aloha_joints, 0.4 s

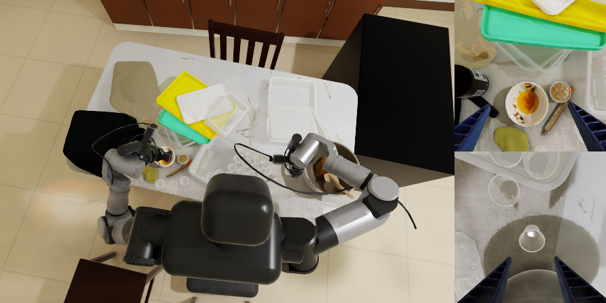R joints -67 -81 72 -117 -80 74 -122, 318 -297 95, 0 0 -100, 100 -5 0, 58. L joints -3 37 25 -138 52 102 87, 341 313 171, 53 -15 -84, -28 -96 0, 103. Camera 28 -2 1201, 30 1 -95, 8 -100 1
[-0.057, 0.654, 0.433, -2.409, 0.914, 1.785, 1.519, 1.00, -1.170, -1.409, 1.251, -2.041, -1.393, 1.286, -2.121, 0.56]

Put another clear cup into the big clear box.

[-0.057, 0.654, 0.433, -2.409, 0.914, 1.785, 1.519, 1.00, -1.155, -1.396, 1.265, -2.035, -1.366, 1.267, -2.146, 0.56]
